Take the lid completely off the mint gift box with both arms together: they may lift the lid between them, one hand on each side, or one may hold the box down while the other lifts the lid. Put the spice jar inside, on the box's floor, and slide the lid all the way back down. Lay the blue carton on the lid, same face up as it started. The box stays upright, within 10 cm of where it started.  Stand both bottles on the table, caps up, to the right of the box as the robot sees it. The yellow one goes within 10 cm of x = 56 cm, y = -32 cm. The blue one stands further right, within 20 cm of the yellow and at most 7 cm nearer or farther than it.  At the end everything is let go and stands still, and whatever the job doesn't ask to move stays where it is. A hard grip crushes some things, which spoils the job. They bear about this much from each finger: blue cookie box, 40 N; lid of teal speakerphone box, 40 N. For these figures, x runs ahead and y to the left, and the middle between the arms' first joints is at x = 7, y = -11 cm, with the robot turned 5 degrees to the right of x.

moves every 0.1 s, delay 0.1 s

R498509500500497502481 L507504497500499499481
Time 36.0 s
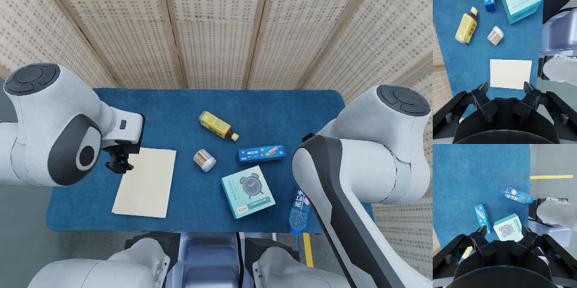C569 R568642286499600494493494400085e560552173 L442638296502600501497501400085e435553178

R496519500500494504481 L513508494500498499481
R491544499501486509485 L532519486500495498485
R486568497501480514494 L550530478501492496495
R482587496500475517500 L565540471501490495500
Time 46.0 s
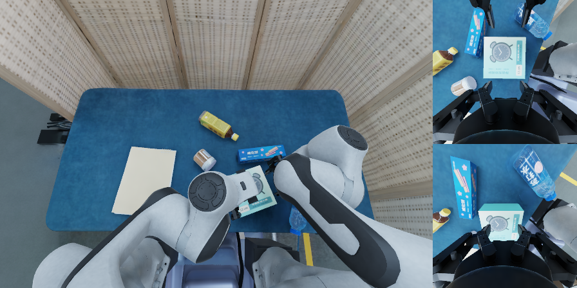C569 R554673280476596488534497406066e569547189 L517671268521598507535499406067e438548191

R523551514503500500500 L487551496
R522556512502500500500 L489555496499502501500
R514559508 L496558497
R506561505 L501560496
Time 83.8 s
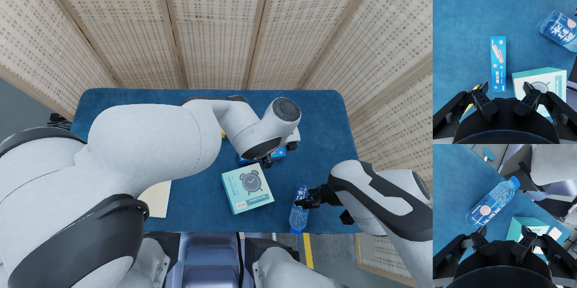C569 R585685268458591501417462459085e563545197 L549682312503600500513500401085e459560256

R539494472480554498500 L519542518500500503500
R536497473481551498500 L509537510
R522510480485537499500 L504523506502499502500
R510522487488525499500 L503510505504499501500
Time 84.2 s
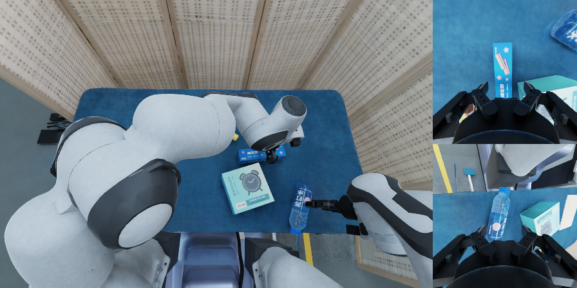C569 R595685261460591508410459515085e559546194 L555693317501600496512496401085e465570267

R502526493492514498500 L503501505504499501500
R499527498494508499500 L503498505505499501500
R501519501495504499500 L502498504504499501500
R504511503496502499500 L501499503504499501500
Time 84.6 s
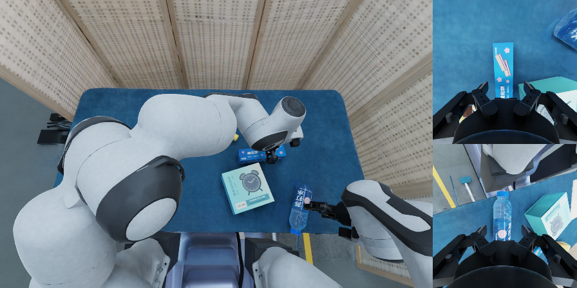C569 R594691257462592509413461530085e561545197 L555694318500600497512497401085e466572268

R507505505497501499500 L500500502503499501500
R508502505497501499500
R508501506
R508501506
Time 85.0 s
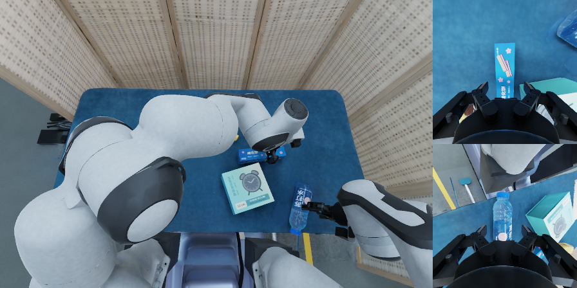C569 R594693257462592508413462531085e562545199 L555694318499600499513499401085e467572268

R507501505
R506501504
R504501502
R502500501
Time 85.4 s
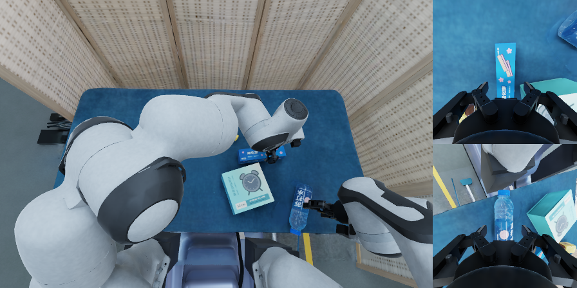C569 R595693258463593507413463533085e563545201 L555695318499600500513500401085e467572268

hold
hold
R499499498
R499499498
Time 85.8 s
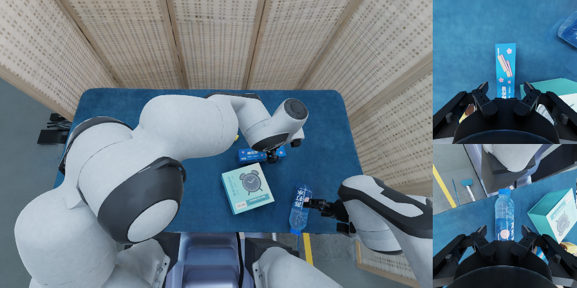C569 R596693259463593506413463533085e564545203 L556694319499600500513500401085e467572268

R499499498
R499499498
R499499498
R499499498
R499499498
R499499498
R499499498
R499499498
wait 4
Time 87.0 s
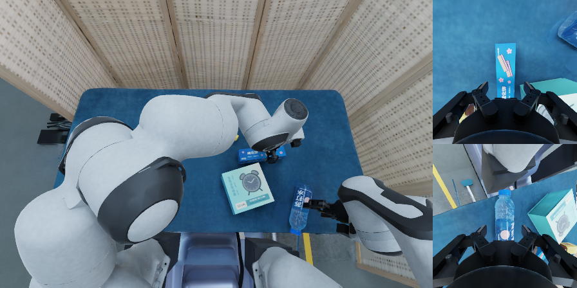C569 R596693258463593506413463533085e564545202 L556695318499600500513500401085e467572268

hold
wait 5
R498507502501500500500 L499507500
R495514504502501501500 L498514500
R492524506 L497524501
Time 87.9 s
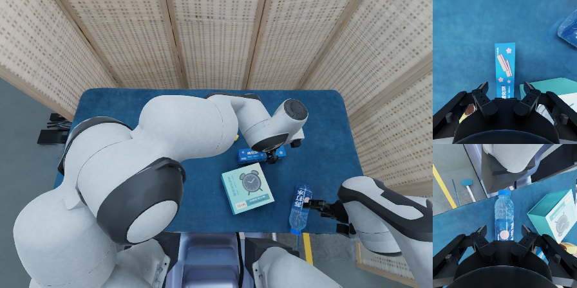C569 R595693258463593506413463533085e564545202 L555695318499600500513500401085e467572267

R490533507 L498532501
R489539505 L501538501
R490543503 L504542501
R493540501 L506539501
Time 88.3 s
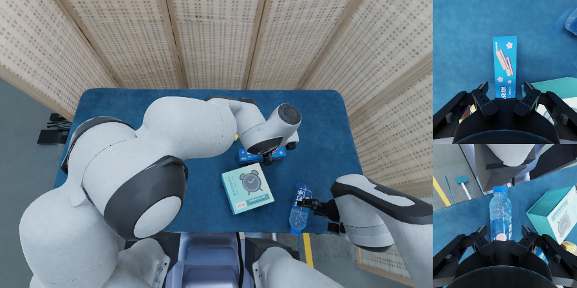C569 R591699260461592510415460533085e568545208 L553701318499600500512500401085e468573269

R497537501499498498500 L507534502
R502527502499498498500 L508524503
R505519504499498497500 L508515505
R506513504499498497460 L508509506501498500460
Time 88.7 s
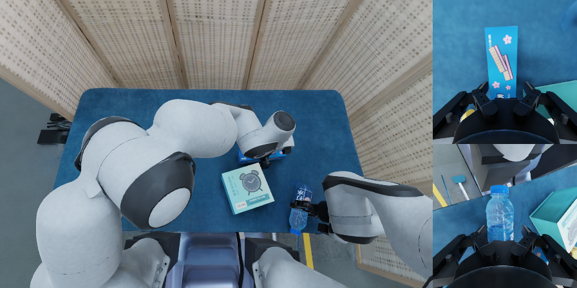C569 R588707259461591509415460533085e572546220 L553709317499600499512499401085e470577271

R506509505499499497460 L508506507501498500460
R505508505500499498460 L508506507501499500460
R505508504500499498460 L508506506500499500460
R504507503499499498460 L506506504500499500460
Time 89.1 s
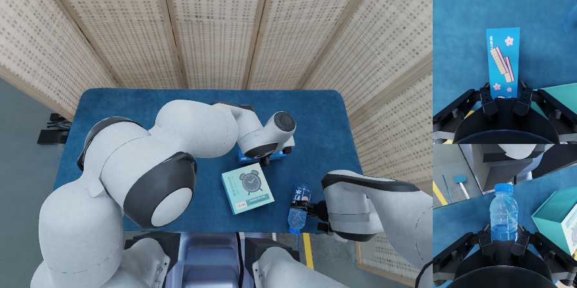C569 R589708260461592509414460533062e573547222 L554710318500600500513500401058e470578271

R503507501499499499460 L503505502499499500460
R503507500498499499460 L501506500499500500460
R503507500498499499460 L500506499499500500460
R503507500 L500506499499500500460
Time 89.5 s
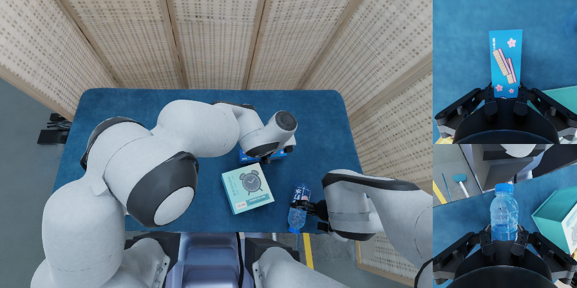C569 R589708260461592510414460533060e573547222 L555710319500600501513501401045e471579272

R503507500 L500506499
R503507500 L500506499
R503507500 L500506499
R503507500 L500506499
R503507500 L500506499
R503507500 L500506499
R503507500 L500506499
R503507500 L500506499
R503507500 L500506499
R503507500 L500506499
R503507500 L500506499
R503507500 L500506499
R503496500 L500496499
R503486500 L500487499
R503465504497502501490 L499461499
R501446509497505505490 L499435498
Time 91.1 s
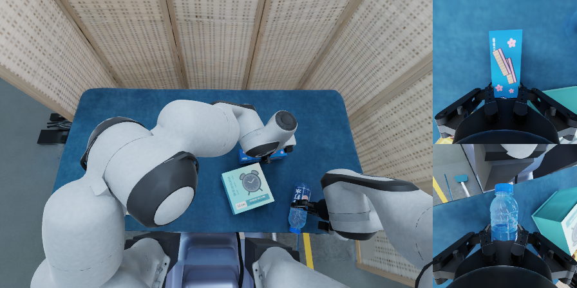C569 R589707261462592507413462532059e573546220 L555709319500600501513501401045e470578271

R501444526494513515490 L488419492
R502450541490520522490 L476411485
R504464553484524529490 L452426472
R506477558479525534490 L431445458
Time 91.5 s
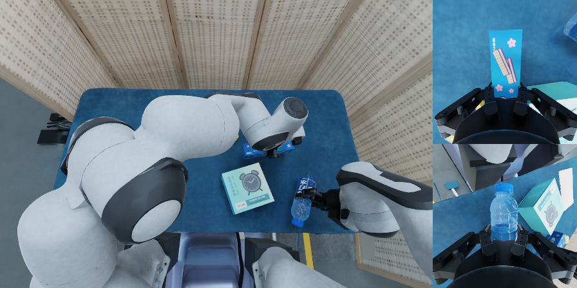C569 R588692269449586507424451544059e570545212 L557691320502600501515501401045e466570266

R508488562477526537490 L422466440499502503490
R510496565475527538490 L422478428499502503490
R512500566475526539490 L442483414
R512499566475526539490 L459484406
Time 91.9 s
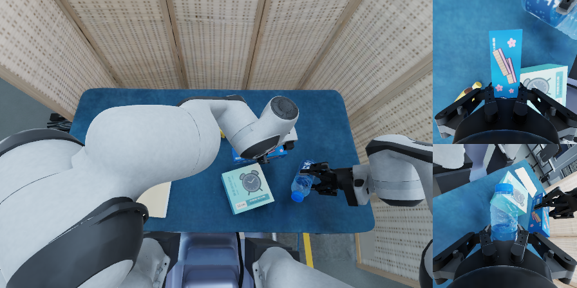C569 R587684288424564510459441570059e579550229 L542681308501600498514498401045e458557252

R513496567476526540490 L473492413503501501490
R512493568477526540490 L479499425504500501490
R511490568477525540490 L479512453504499501490
R511487568478524540490 L479523475503498501490
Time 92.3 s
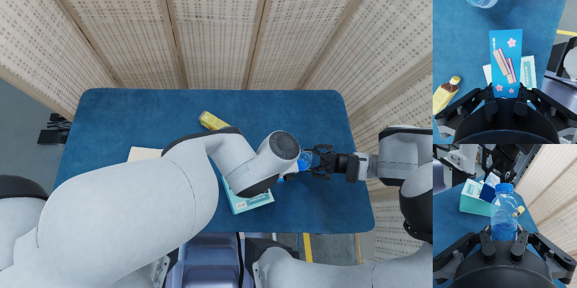C569 R589682308409535524504452587059e592562247 L540679283501600499512498401045e456550235

R510486568478524540490 L480524491
R510485567479524539490 L482523498
R510493556482520534490 L486516500
R509500545485516529490 L488511499
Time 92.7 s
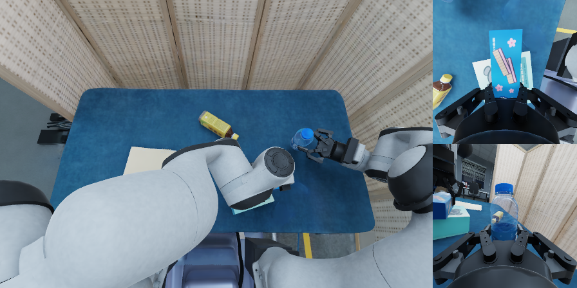C569 R590679328411507544542479588059e600574256 L538685279501600500513500401045e456549234

R508513527490509520490 L489506499
R508522514494504513490 L489503499
R508523506497502508490 L489502499
R508520504499501506490 L489502499
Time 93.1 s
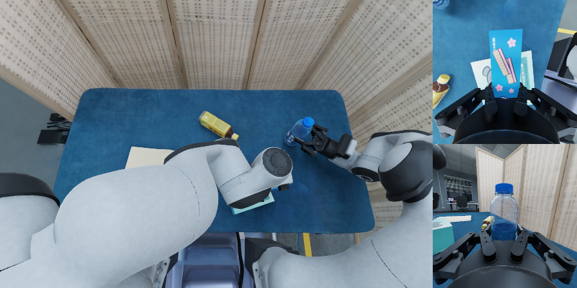C569 R590684337416497553553496584059e604582261 L538686279501600499513499401045e457550236

R507514503500500505490 L489502499
R506509503501500504490 L490501500
R506503503501500503490 L490501500
R505502503 L492500500
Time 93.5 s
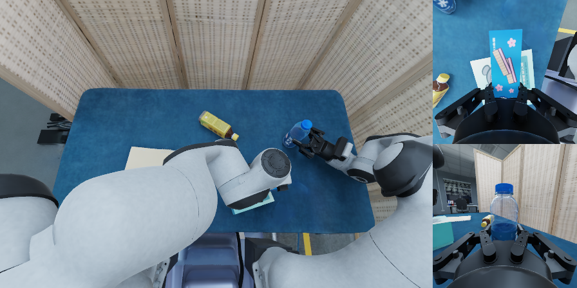C569 R591689337416495554554499584059e606587263 L536687279501600500513500401045e456550236

R505501503 L494500500
R505501502 L497500499
R504501502
R504501502
